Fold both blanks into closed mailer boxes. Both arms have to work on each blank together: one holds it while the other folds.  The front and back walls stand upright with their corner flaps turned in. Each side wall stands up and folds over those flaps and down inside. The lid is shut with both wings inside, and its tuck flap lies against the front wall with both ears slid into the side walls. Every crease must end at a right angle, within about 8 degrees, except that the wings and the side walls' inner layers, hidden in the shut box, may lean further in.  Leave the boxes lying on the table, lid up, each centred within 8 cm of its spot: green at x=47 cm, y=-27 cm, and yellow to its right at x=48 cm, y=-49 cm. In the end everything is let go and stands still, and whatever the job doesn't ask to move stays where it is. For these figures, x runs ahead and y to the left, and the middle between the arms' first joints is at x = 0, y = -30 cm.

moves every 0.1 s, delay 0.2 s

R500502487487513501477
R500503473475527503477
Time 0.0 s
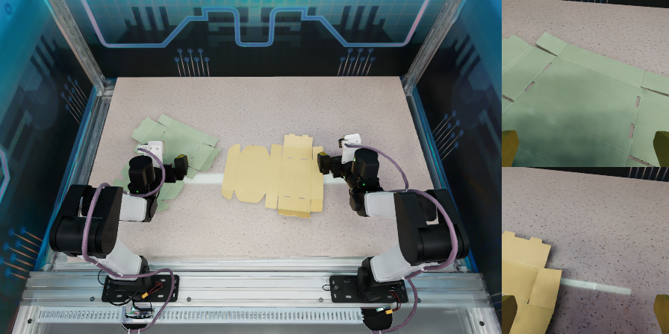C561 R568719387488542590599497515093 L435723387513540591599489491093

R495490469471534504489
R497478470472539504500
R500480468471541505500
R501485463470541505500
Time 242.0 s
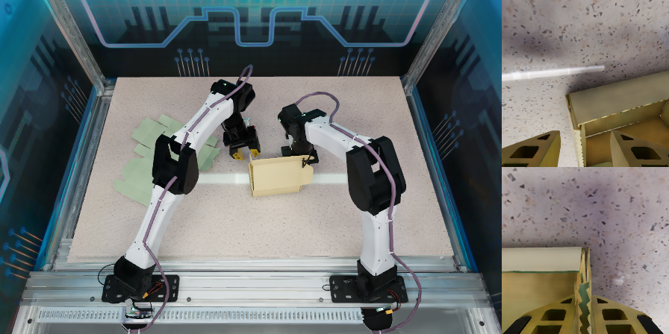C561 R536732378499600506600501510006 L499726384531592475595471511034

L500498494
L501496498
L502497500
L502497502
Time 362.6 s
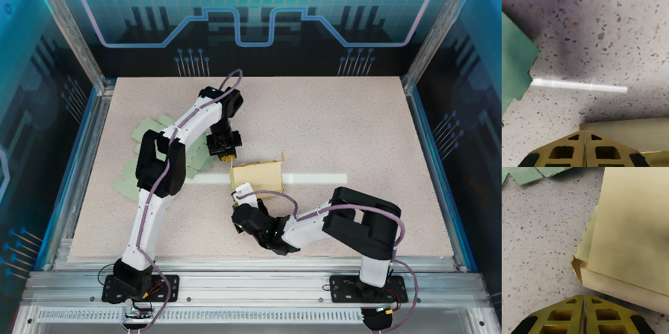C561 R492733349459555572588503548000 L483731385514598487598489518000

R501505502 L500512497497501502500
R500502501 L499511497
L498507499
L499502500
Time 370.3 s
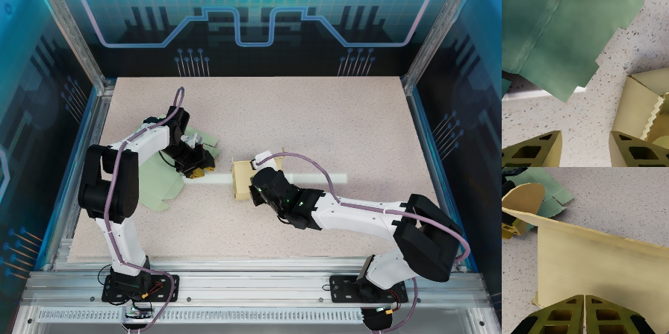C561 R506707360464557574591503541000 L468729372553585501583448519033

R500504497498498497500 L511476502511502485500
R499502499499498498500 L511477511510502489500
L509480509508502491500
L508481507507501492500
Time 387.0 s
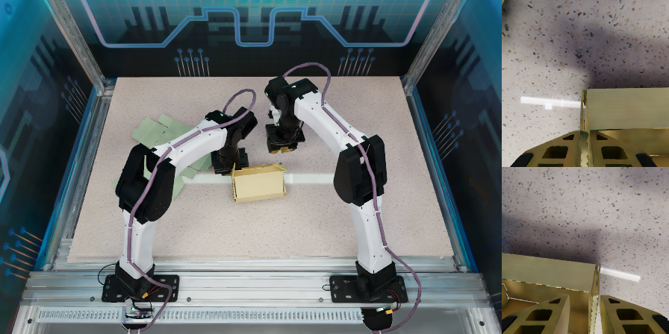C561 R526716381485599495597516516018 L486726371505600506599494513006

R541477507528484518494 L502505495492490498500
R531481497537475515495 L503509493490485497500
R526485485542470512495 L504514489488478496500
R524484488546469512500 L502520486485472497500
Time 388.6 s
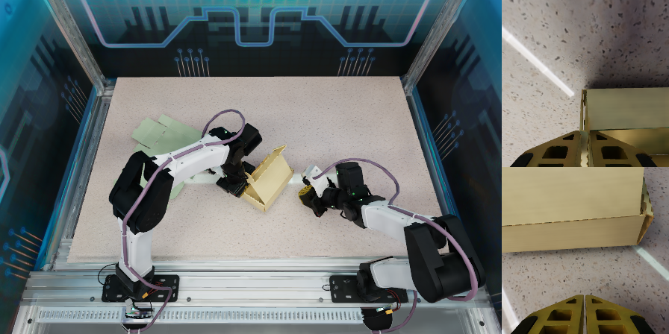C561 R535730352432560542558509581000 L494729356516599497559493581006

R495470519517504509500 L498508497
R498474516514503508500 L498507497
R499481510510502506500 L499506498
R500484508509502505500 L500503500
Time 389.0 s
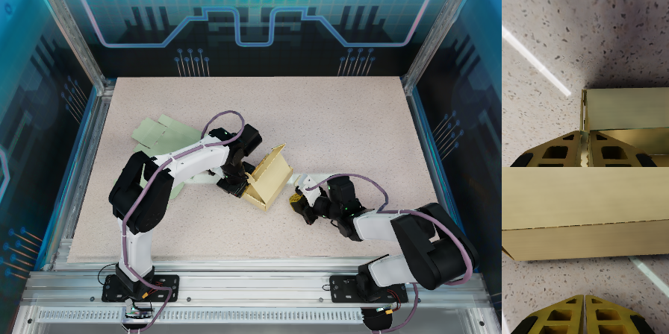C561 R531731351430554546558507581000 L494729356516599497557493582006

R501487505507501504500
R501490504506501503500
R500490504505501502500
R499492503504500502500
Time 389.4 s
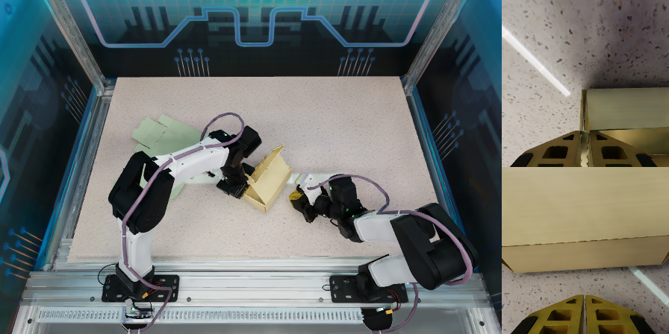C561 R531729353429550550559505580000 L494731356517599498556493583006

R499495502
hold
R500502499
R500502498
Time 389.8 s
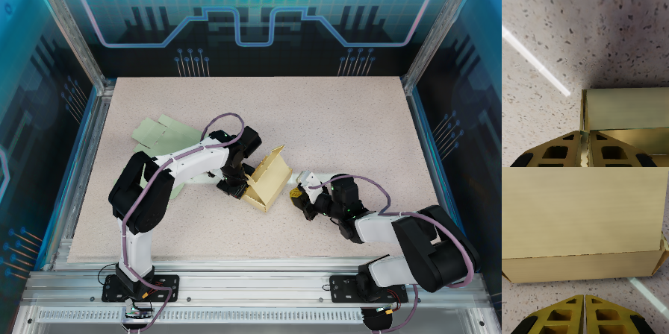C561 R531726354428546552560502580000 L494731356517599498556493582006

R500502498
R500502499
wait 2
L500500499500501501514
L500500499500502501511
L500500499500502500506
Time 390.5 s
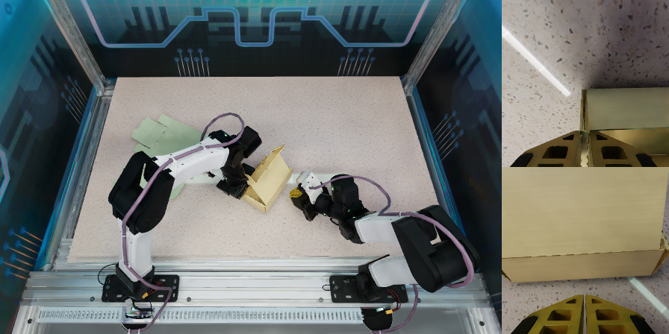C561 R531726354428546552560502580000 L494731356517599498556493582010

L501500499
L501499499497503495500
L502499498493503490500
L501498498490504486500
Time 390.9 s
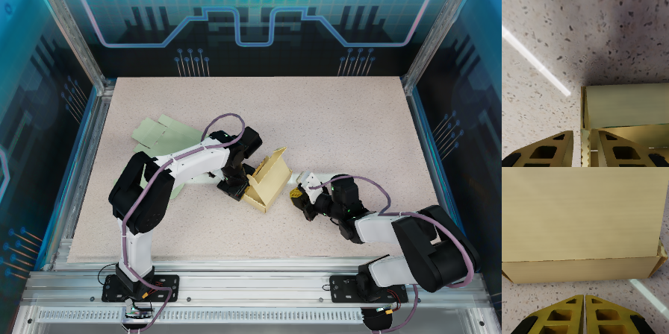C561 R531726354428546552560502580000 L494731355517599497557493582017

L501498498489503483500
L501497500487503480500
L502496500486503478500
L503497500489503483500
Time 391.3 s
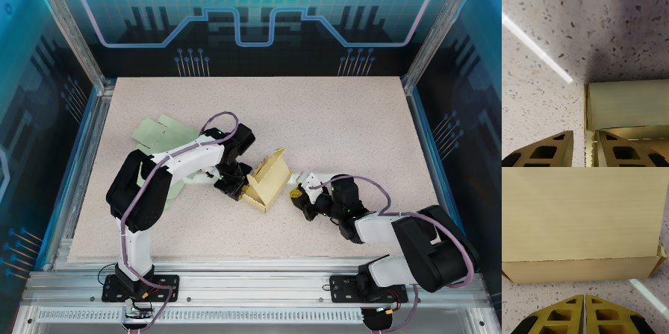C561 R531726354428546552560502580000 L493730355528595488557494582017

L503501498492502490500
L502499497494503494500
L498495498494502495500
R500500500 L496491500494502495500
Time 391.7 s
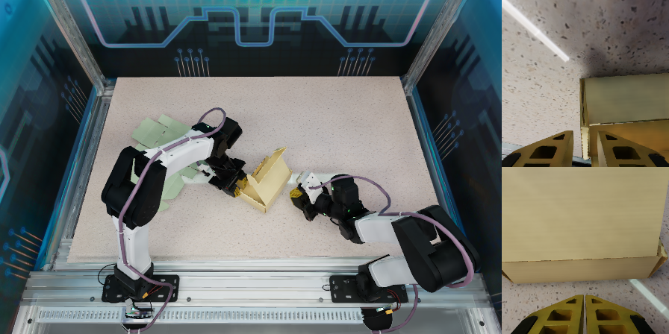C561 R531727354428546552560503580000 L493728356539590483557491582017

R499499500 L494487503494501495500
R496499502501499501500 L497488504495501495500
R493499504502499502500 L500490502495501496500
R491499506503499503500 L500491506492502494495
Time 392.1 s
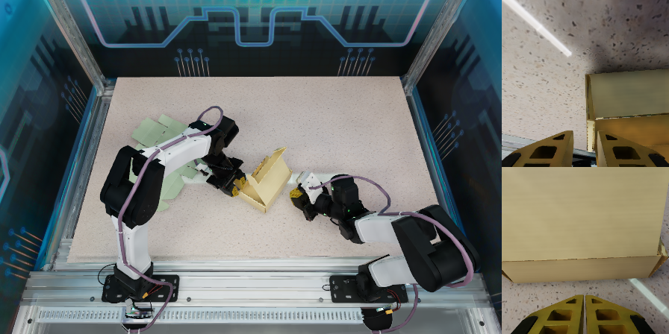C561 R531727354428547552560503580000 L492726356541589480558492581017

R489495508505499504500 L499490512488502491495
R487491509507498505500 L498492520486501490495
R485490510507498505500 L496499519483501490500
R485490510507498505500 L503504518482501492494
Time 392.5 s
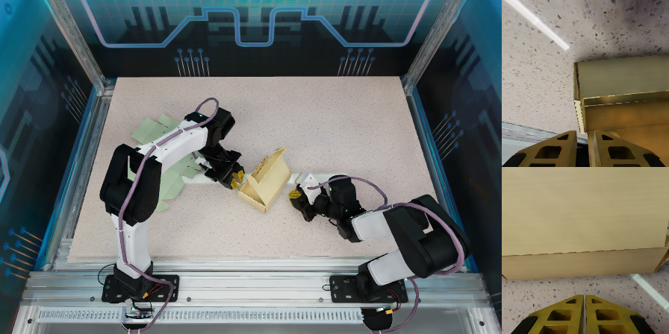C561 R530730354428547551560505580000 L491721362547586478557490581011

R484490510507498505500 L512505519482501493495
R487488510507499505500 L519505523484501493495
R490486509507499504500 L520507524484501493500
R492485509507499503500 L512508513486500495500
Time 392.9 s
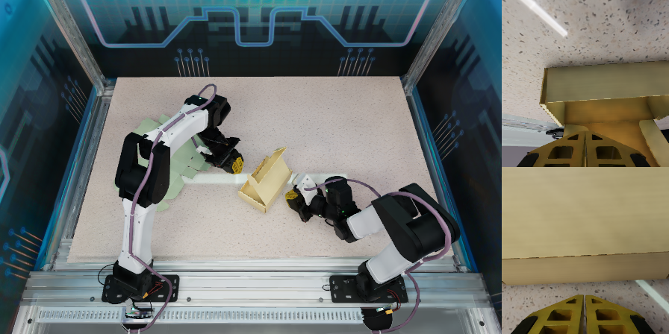C561 R528732355426546550558506581000 L494721372551581470558493581000

R493486508506499503500 L504509503488500497500
R493487507505499502500 L497509493489499498505
R493488507505499502500 L498508496491499498500
R493488507505499502500 L498509498492499498500
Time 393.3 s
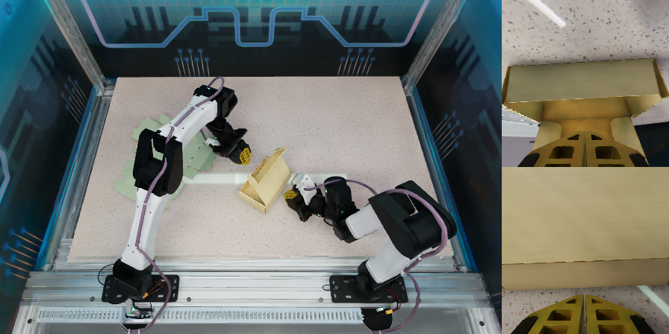C561 R527732355426545550558505581000 L498721376553578467559495581000

R494489506504499502500 L498509498492499498500
R496492505503500502500 L498509498492499498500
R498495503 L498509499492499498500
R499497501 L499509499493499498500
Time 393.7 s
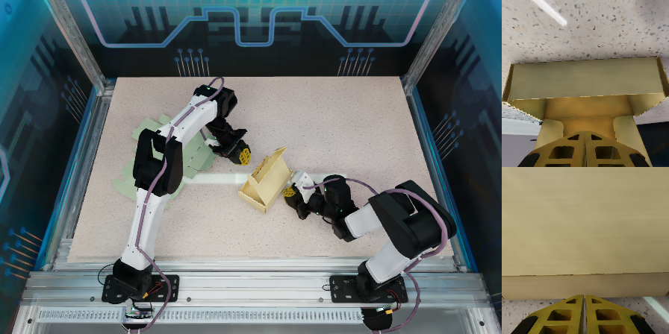C561 R526729357425542551558503582000 L498721375553577465559496581000

L500506499496499499500
L501501498
L501499498
hold
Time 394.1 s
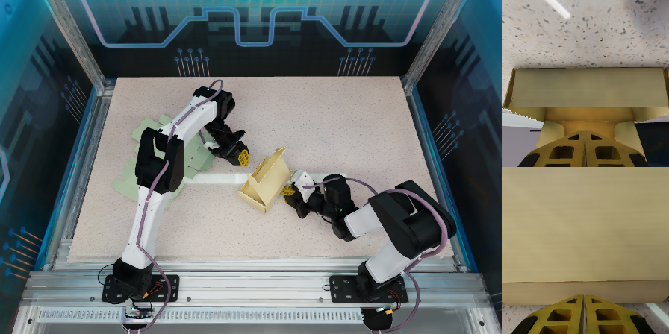C561 R526729357425541551558503582000 L497723375555574462558500582000

hold
hold
R499500501 L512502494499499499500
R498500502 L523504489499497497500
R496501502 L531505485498496496500
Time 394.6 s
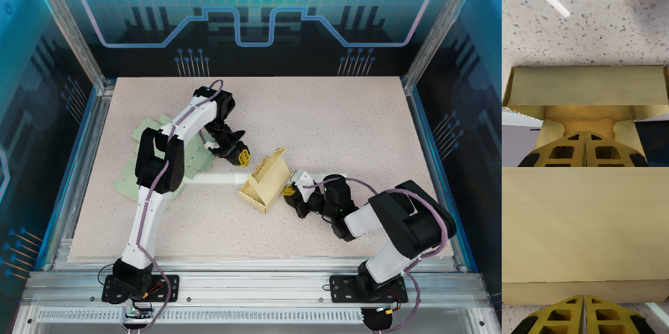C561 R526729357425541551558504582000 L497723375555574461557500582000

R497503503 L538500482500497495500
R497505503 L536487488503497494500
R498507503 L529480494505498494500
R498508502 L526480493504499494500
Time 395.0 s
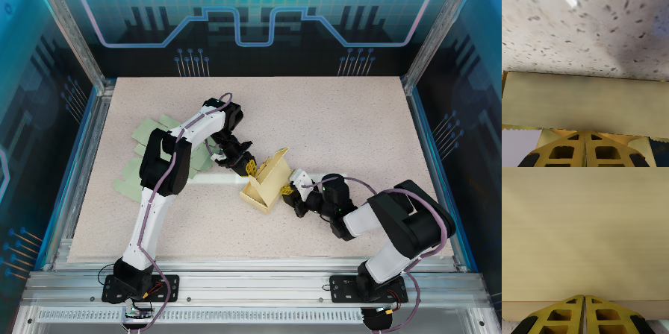C561 R524728357424539551557503582000 L504728368556571457556506583000

R498508502 L522479494504498495500
R500508502 L517479497504498496500
R501506502 L514478499505498496500
R502506502 L512479501506499496500
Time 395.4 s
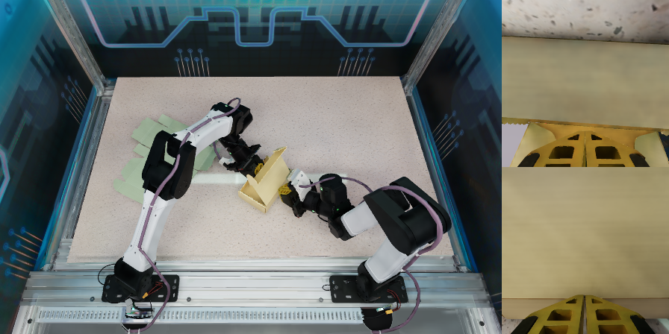C561 R523729358423539551556503582000 L510727365558569456556506583000

R502506501 L511479501506499496500
R502506501 L510481501506499496500
R502506501 L509482501506499496500
R502505500 L507483502505499496514
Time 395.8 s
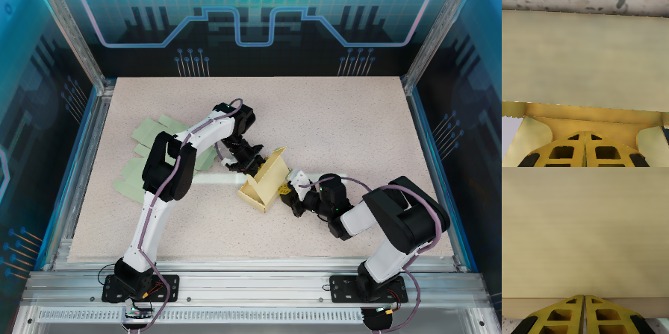C561 R523729358424539551557503582000 L512726364558569457555506583000

R501503500 L507483502505499496514
L507483502505500497509
L506484502505500497500
L506485502505500497500
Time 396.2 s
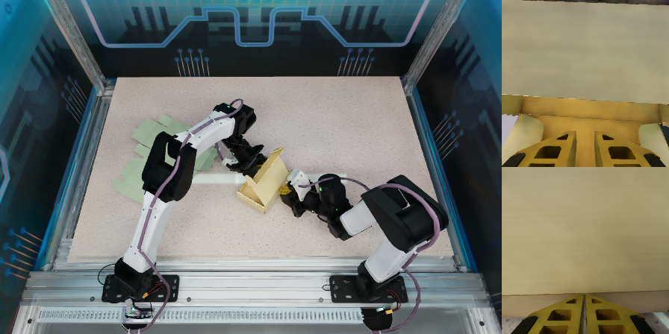C561 R523730358425541552558503582000 L512725364559569457555505583013

L504490502504500498500
L502496502502500499513
L500502501500500500513
L498505501500500500516
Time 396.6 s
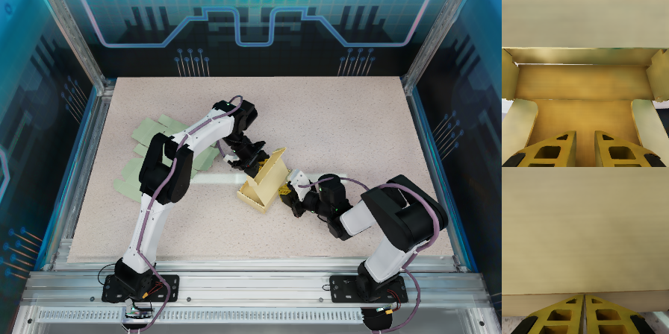C561 R523730358425541552558503581000 L514721365561569460555500583019

L496506502500500500510
L494507503499500500515
L493507504499500500511
L493507504499500500515
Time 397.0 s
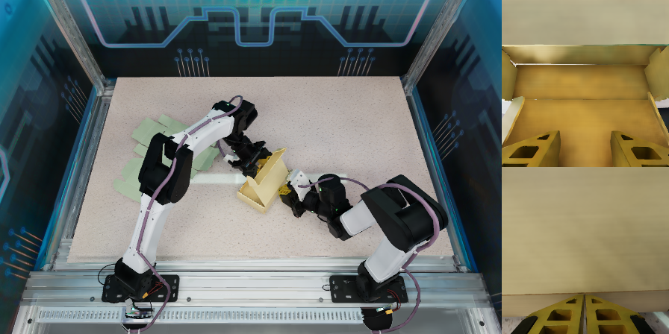C561 R523730358425541552558503582000 L514721365561569460555499583040

L493508504499500500510
L493508504499500500515
L492508504499500501511
L493509504499501501506
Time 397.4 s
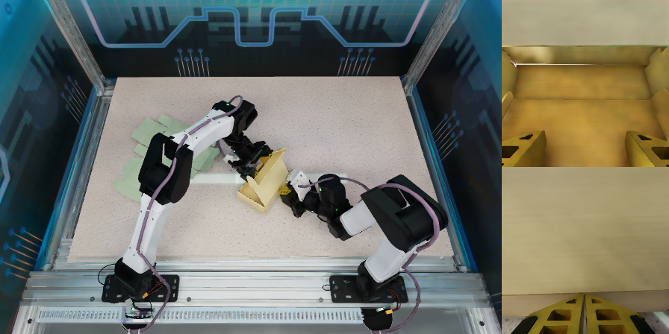C561 R523730358425541552558503582000 L514721365561569460555499584059

L493508503
L493509503
L493508503
L494508502
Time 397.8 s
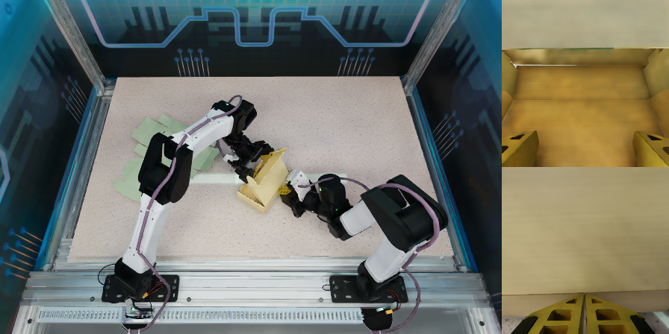C561 R523730358425541552558503582000 L513721365561569461555498583065

L496508501
L498508499
L500507500
L500504500
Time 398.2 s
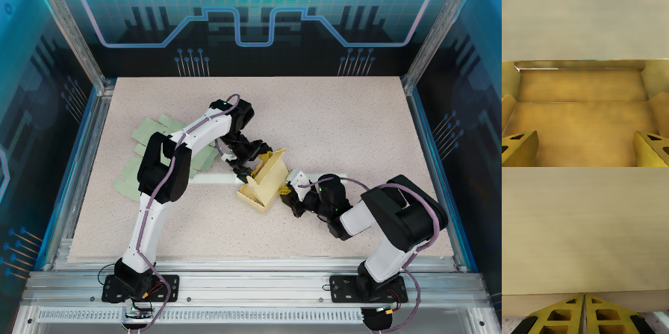C561 R523730358425541552558503582000 L512722366561569460556499583065

hold
hold
hold
R504499496497499497500 L500500501501498500495
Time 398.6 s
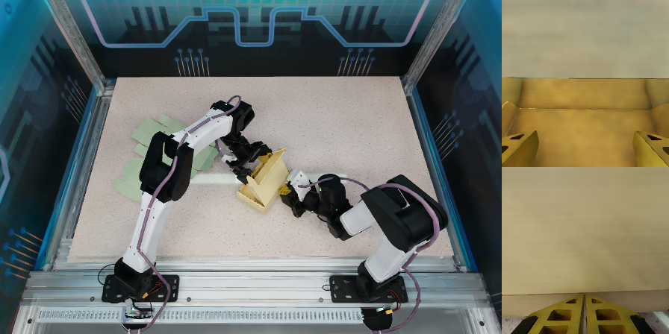C561 R523730358425541552558503582000 L512723366560569459556500583065

R507497492494498494500 L500500501501497500495
R502484496494498494500 L499501501501497500490
R495471501496499494500 L498501500501496500490
R489465505497499494500 L492501503502497502490
R488467503496499494500 L487500507504498503490
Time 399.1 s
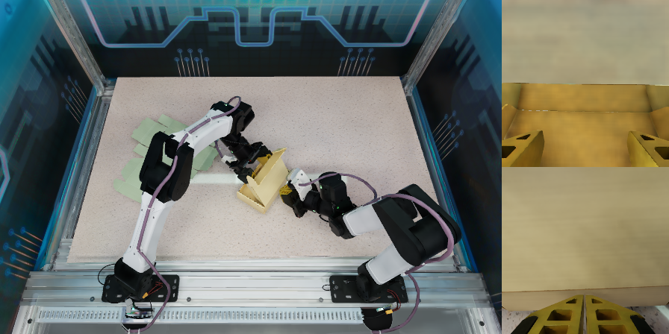C561 R523724358425543550558504582000 L511725365560569459555502584053

R491477504495500493500 L483499511506498504490
R492483505494501493500 L480500511506499505490
R492486506495501493500 L473497512507499506490
R491483507496501494500 L466494512507499507490
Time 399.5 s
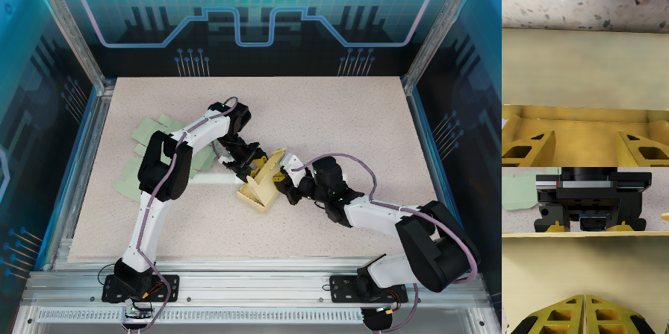C561 R517713361425546549556503583000 L508726368559571461553502585038

R495487506498502496500 L461491514507498508490
R499492504498502497500 L459488515508498509490
R495505506497502496500 L462488513508498509490
R487510512497502496500 L467489512509499509490
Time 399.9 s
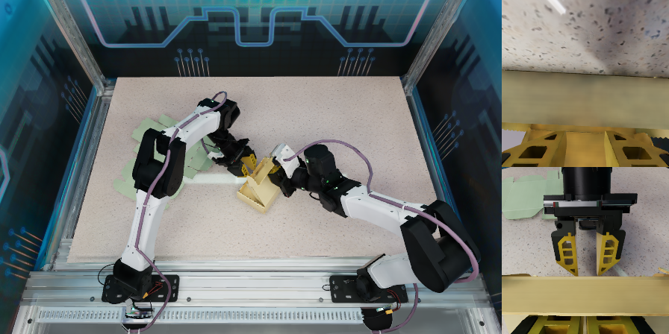C561 R514708363426548548556502583000 L498728373556575465550503587022

R483514515497502495500 L470489511510499508490
R484515515497502495500 L471489510510499508492
R487512514498502495500 L478488506508499506495
R488511514499502495500 L486488501506500504495
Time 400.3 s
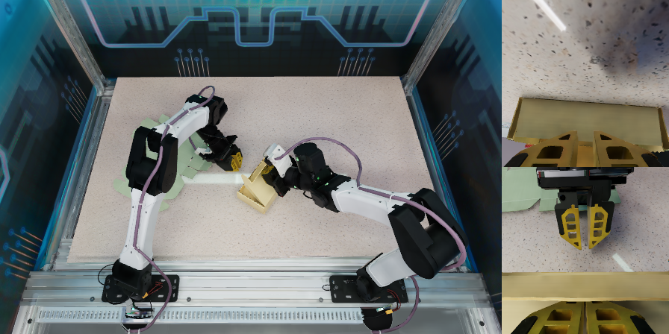C561 R509714365429554545556504583000 L489730377551581470547503588006

R491514511499501495500 L492489498504501502500
R495517509498501495500 L495489496504501502500
R499517506498501494500 L495489496504501502500
R500513505498501494500 L495489496504501502500
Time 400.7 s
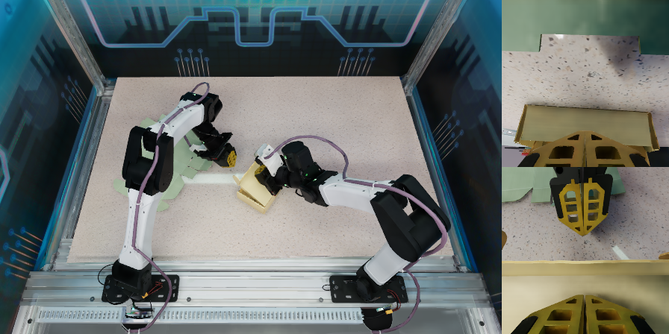C561 R506720367432559543556504583000 L487729379550582472546502589000

R502508503499501495500 L496489498504501501500
R505508500499500496500 L498492500503501500500
R506507499499500496500 L499498500
R505506499499500496500 L499502499
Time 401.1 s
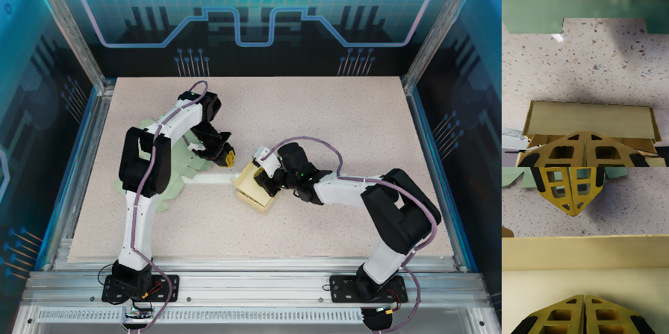C561 R505724368434562543557504582000 L486726378549584475547499588000

R505506499499500496500 L500503499
R505506499499500496500 L500502499
R505506499499500496500
R505506499499500496500
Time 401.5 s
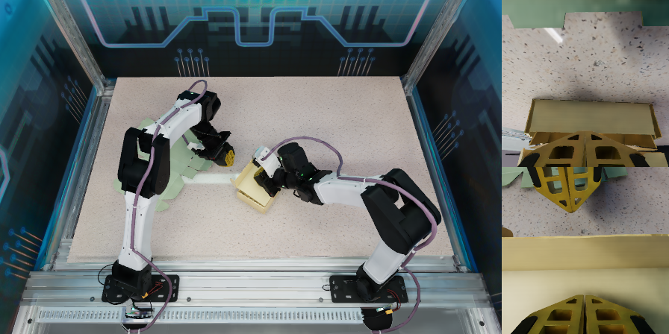C561 R505724368434562543557504582000 L485726378548584475547499588000

R504505499499500497500
R503504500
R502502501
hold
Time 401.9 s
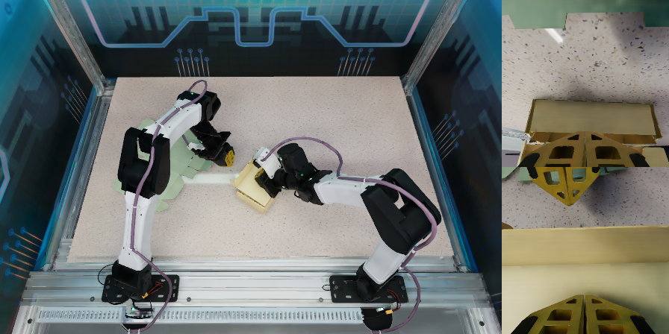C561 R506725368436564542557503582000 L485726378548584474547500588000

hold
R499498501
R499498501
R499498501
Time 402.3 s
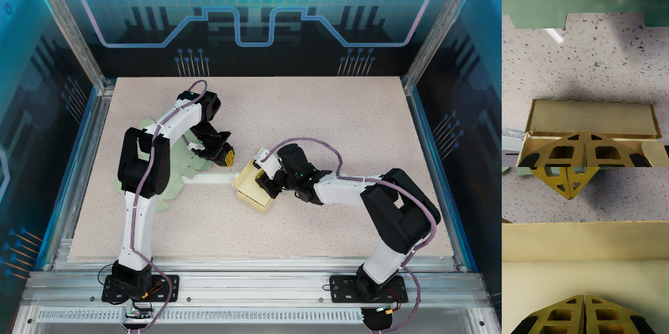C561 R507726367437565542557503582000 L485726378548584474547500588000

R500498501
R499498501
R499498501
R499498501
R499500502
R498502502
R498505502
R498506502
R499505502
R499506500
R500506499
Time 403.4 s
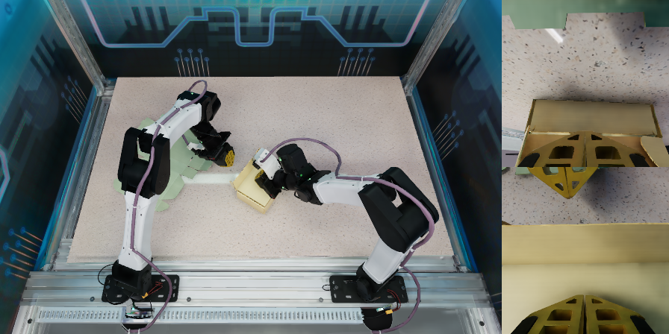C561 R506726368436565542557503582000 L485726378548584474547500588000

R501506499
R500506497
R498506494
R495506489500501500500
